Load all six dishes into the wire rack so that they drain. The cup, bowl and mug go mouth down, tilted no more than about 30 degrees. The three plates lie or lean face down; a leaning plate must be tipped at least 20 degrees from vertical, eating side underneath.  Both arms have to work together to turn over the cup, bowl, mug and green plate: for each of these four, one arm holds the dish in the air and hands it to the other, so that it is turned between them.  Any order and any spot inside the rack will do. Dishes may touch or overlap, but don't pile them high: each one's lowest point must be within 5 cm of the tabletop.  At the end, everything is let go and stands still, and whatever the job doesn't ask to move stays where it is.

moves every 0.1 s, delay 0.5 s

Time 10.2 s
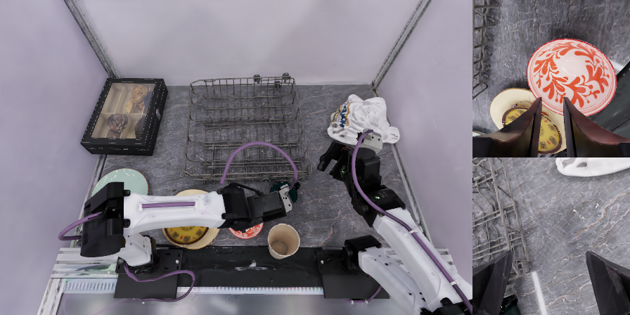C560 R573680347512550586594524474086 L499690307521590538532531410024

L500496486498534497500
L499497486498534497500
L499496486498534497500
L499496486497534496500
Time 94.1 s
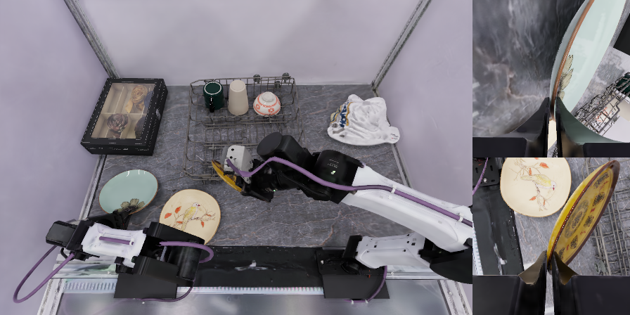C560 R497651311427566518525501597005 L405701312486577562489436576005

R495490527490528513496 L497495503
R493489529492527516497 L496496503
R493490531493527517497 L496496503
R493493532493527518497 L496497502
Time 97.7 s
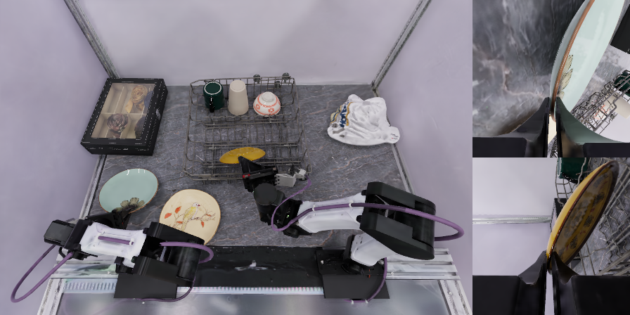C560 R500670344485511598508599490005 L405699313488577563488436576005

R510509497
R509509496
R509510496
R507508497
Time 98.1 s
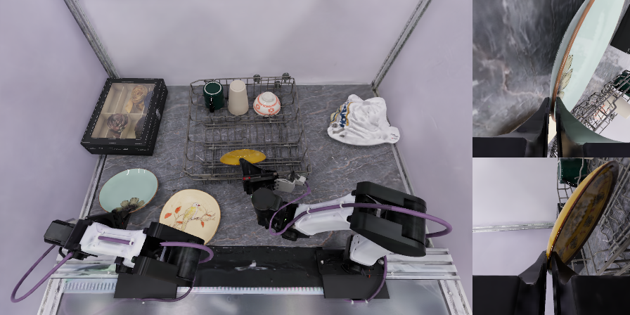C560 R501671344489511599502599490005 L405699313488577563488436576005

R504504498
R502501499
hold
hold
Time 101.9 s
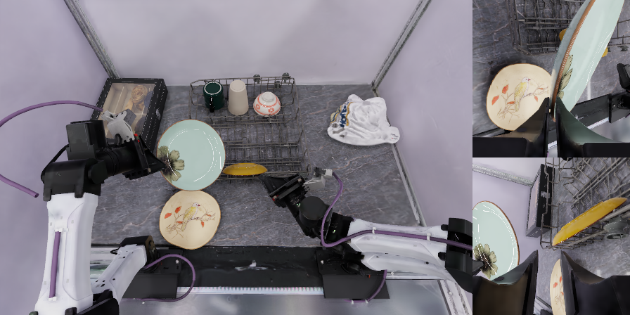C560 R516672329456515588544590507025 L448649329545568558588454487005

R501478497510472473500 L518475518516516521496
R502477497509471474500 L519474519518516520496
R503477499509471475500 L519473522520515519496
R502479499508470475500 L519472523522514519496
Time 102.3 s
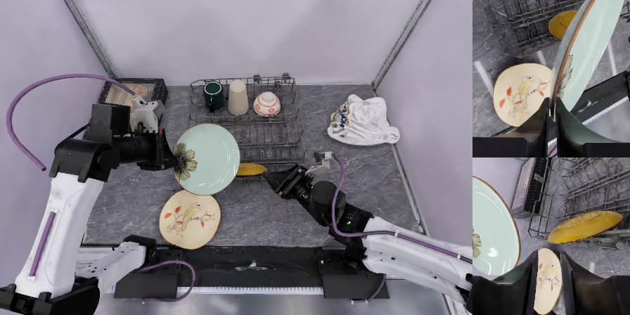C560 R518665331445519581561576523025 L458645330548574547587467463005

R502481498507469476505 L517472524522512518496
R503481498506468478505 L514472525522510516496
R503481498506467480500 L506475524520506513496
R503482498506466482500 L500478523518503511496
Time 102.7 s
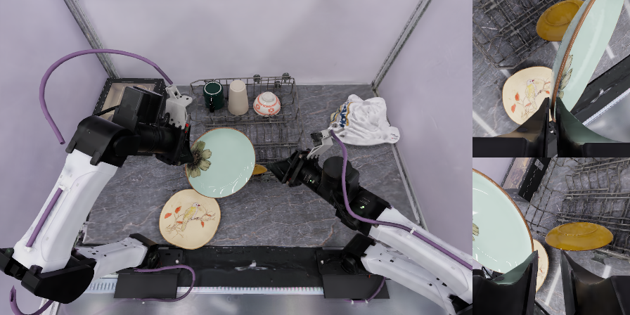C560 R520656335435525572569559541025 L469641330548578540579482441005

R502483497507465484500 L493481520516499508496
R501483496507465487500 L490482518514497506496
R500484496508465489500 L489483517513495504496
R499484496508465491500 L489482517512495503496
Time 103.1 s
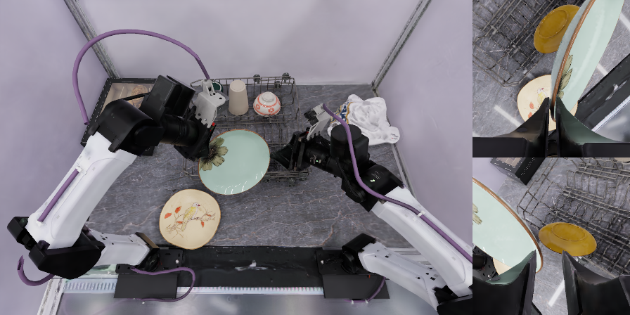C560 R522648339427535559568542560030 L479637333547579540567498426005

R499489492506472495500 L491482517512495502496
R498490492505474497500 L492482517512495502496
R498490490505476498500 L492484516512495501496
R497485495506477499500 L493489514509496501496
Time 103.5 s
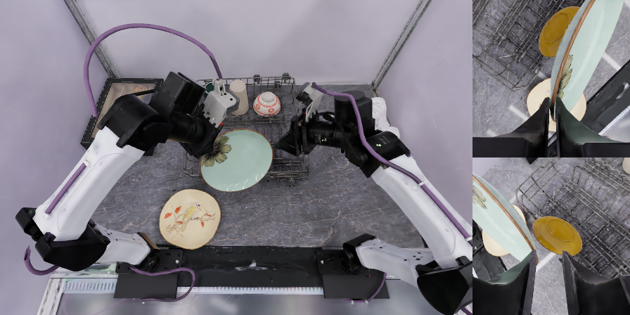C560 R523642344420543541555528578030 L480637333544580540564503423005

R498488494504482501500 L495493511507497501496
R499491492503484501500 L497494508505497500496
R499491492503485502500 L498494505504498499496
R497487495504484502500 L499495503502499499496
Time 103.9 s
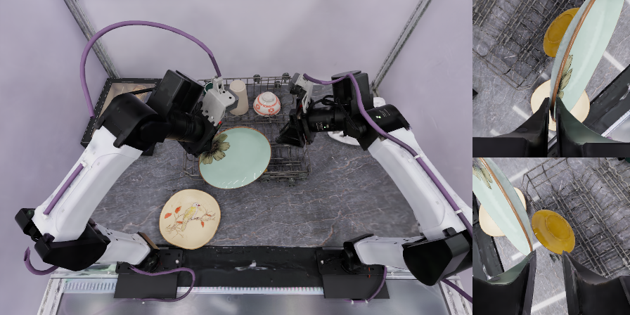C560 R522640345416547526538519590030 L479634335543579544565507424005

R497489496503486503500 L500496501
R498490495502487503500 L500497499
R499491493501488503500 L500499498
R499490493500490503500
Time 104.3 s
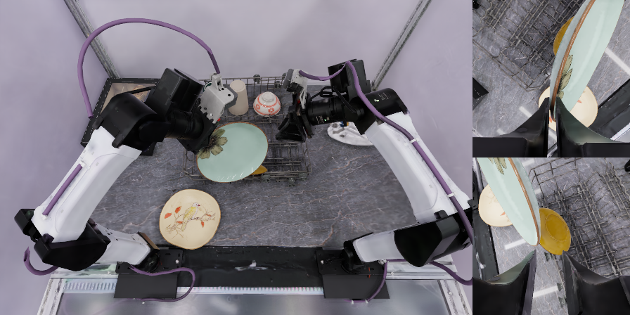C560 R522638346414548518528514595030 L478634337540578549566512426005

R499491492499492504500 L500500498
R499493491498494504500 L500500498
R499493491497495504500
R499492492497495505500
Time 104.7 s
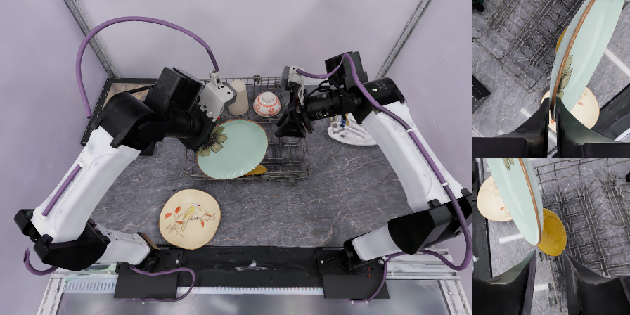C560 R521637348414549512518508598030 L478633338541576550567513427005

R499493493497496504500
R499495495498497504500
R498497496498498502500
R499498498
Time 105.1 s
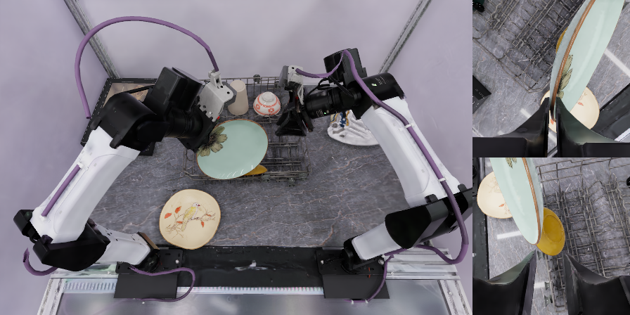C560 R521636348414549510515507599030 L478632338541576550567513427005

hold
hold
hold
hold
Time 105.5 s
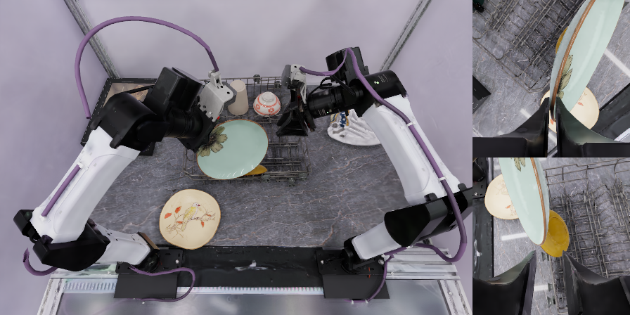C560 R521635346412547506512509599030 L478632338541576550567513427005

R496503500501502500500
R492506499
R483512498501504499500
R478514496501505499500
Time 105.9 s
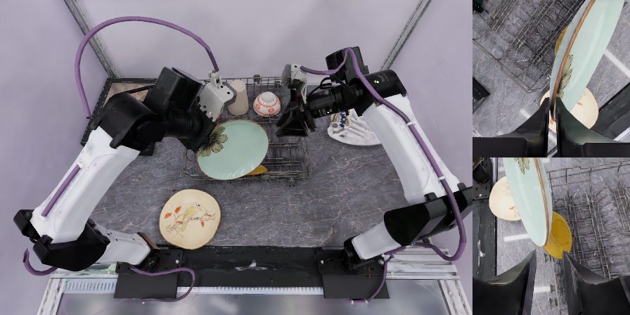C560 R521634346411546505511510599030 L478632338541576550566512426005

R479510496503505498500
R482506501504506499500
R486504505505506499500
R487506505503506499500
R489506504503505499500
R490505504503505499500
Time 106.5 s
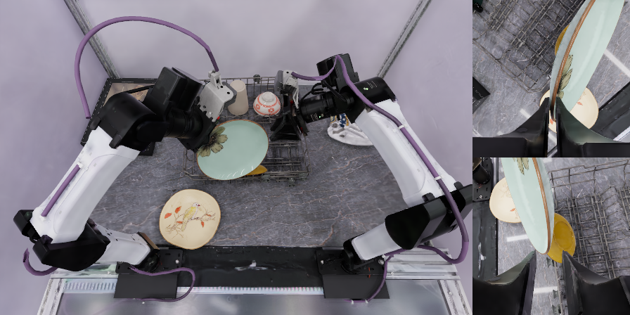C560 R516639344411546504511512599030 L478632337541576550566512426005

R493504504503504499500
R493504503502504499500
R493505503502504499500
R492507502501504499500
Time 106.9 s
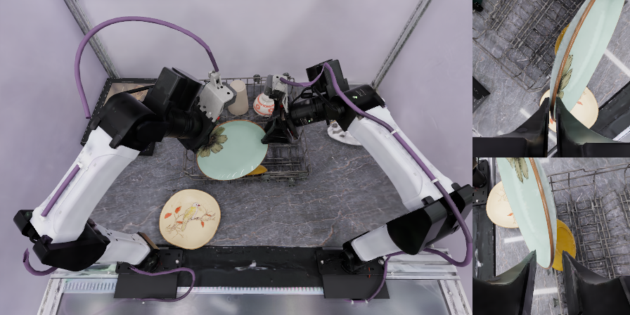C560 R511641345412546506512511599030 L478632337541576550566512426005

R493508502501503498500
R496506503501503498500
R498505503501503499500
R498505503501504499500
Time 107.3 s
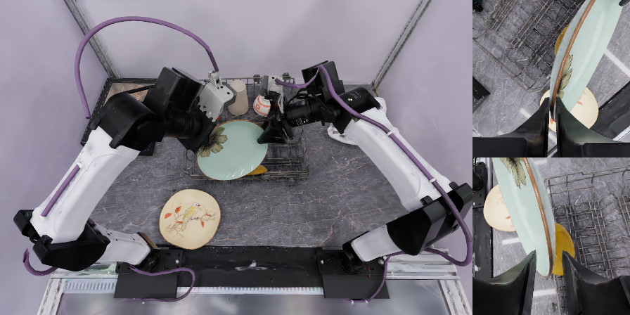C560 R509641345411546507513509599030 L478632337541576550566512426005

R498505503501504499500
R499506503501503498500
R499504501501503498500
hold
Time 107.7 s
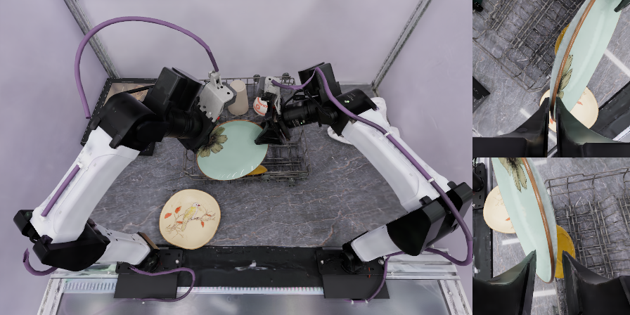C560 R508642345411546507513509599030 L478632337541576550566512426005

hold
R501498500
R501496499
R501496499
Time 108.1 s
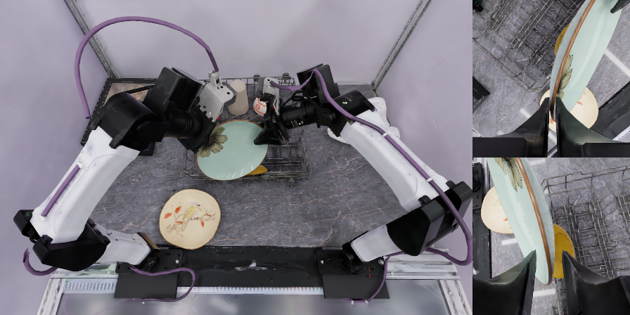C560 R507643346412547509515509598030 L478632337541576550566512426005

R501496499
R501498499
hold
hold
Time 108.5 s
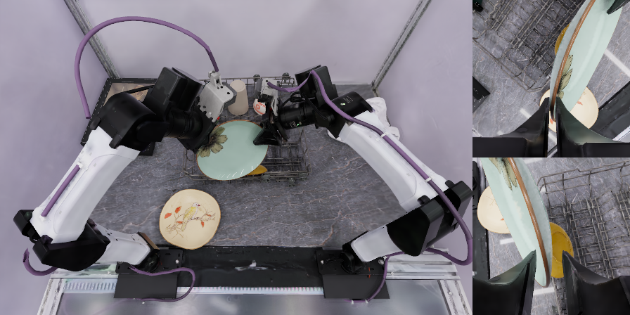C560 R507644346413548511517509598030 L478632337541576550566512426005

hold
R500501499
R500502499
R501505498500499501500
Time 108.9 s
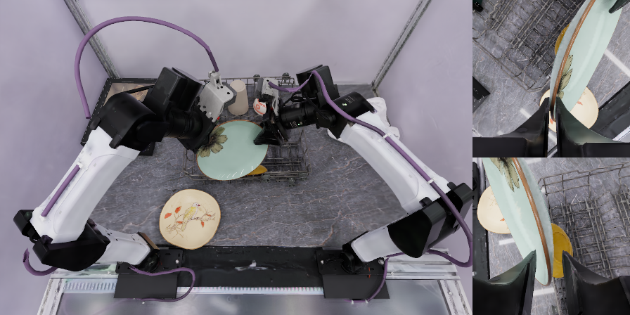C560 R507643346413548511517508598030 L478632337541576550566512426005

R501508496
R501508497
R499505497500498501500
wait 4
R499501499500498501471
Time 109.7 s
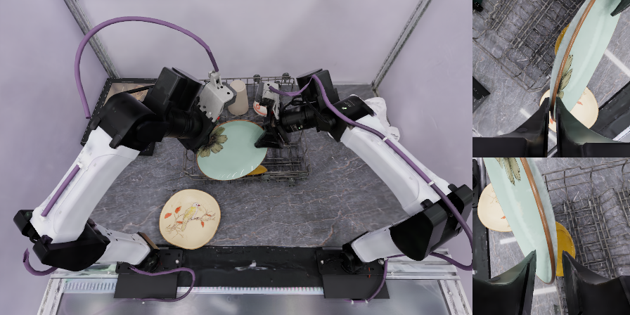C560 R508645345413548511517509598030 L478632337541576550566512426005

R499501499500498501471
R499501500500499501481
R499501500501499500493
R499500500501499500493
R499500500501499500493
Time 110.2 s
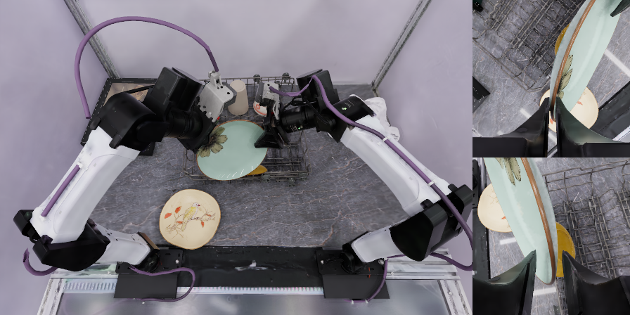C560 R508645344413547510516509598025 L478632337541576550566512426005

L501500502501498499521
L501500502501498499521
L501500501501499499518
R498496500500500501495 L497505498
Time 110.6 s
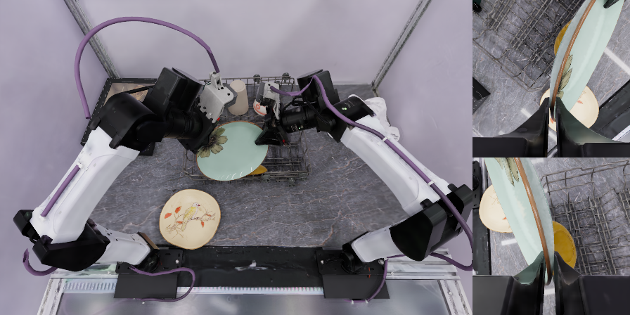C560 R508645344412547510517510598008 L478633337541577549565512425005

R497494501500500502495 L495510496496500504500
R497494501500500502495 L495511496496500505500
R497494501 L495511496496500505500
R499495502 L494508494496500505500
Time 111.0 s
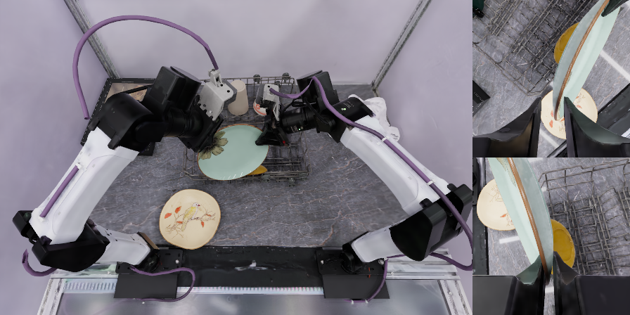C560 R508647344413548510515508598007 L479631338544574552566512426024

R500495503 L492504493496500504500
R508495500502502500495 L488499489496500503500
R515495497504503498495 L486493487496499501500
R527491489509505495495 L481498485493498498500
R538489481512507491495 L476505485490496495500
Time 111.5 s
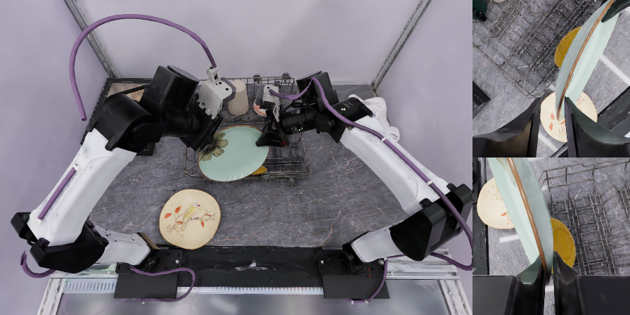C560 R508647344413549509515509598007 L478630338544573552567512427025

R537488482512507492495 L479508487491497495500
R539486481514508490495 L480521485487497493500
R540490484514510489495 L483533485484498492500
R538498487512510488495 L485535489483497492500
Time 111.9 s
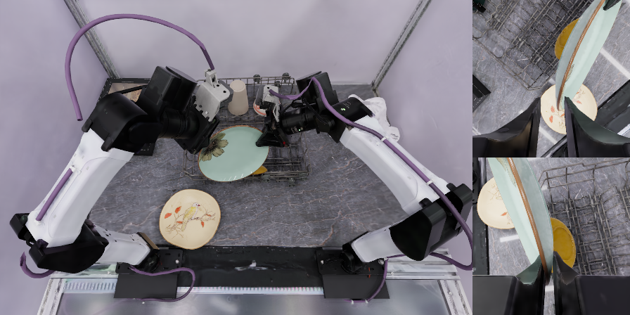C560 R509647344413549510516508598007 L475629336541576551567512427025

R538497489513511488495 L485534490484497489500
R537495493515511488495 L488531489485498487500
R534496497515510488495 L488530489487498487500
R533495501516511489495 L488529488487499487500
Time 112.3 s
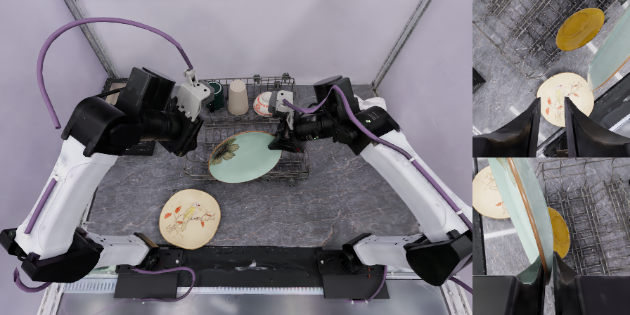C560 R518641337417552521520493598007 L466633333541578547573503432025

R531494504517511489495 L489530487488500486500
R527496507517511490495 L489529488488500487500
R524496510518511490495 L488531486488500487500
R521495515519511491495 L489531486488500486500
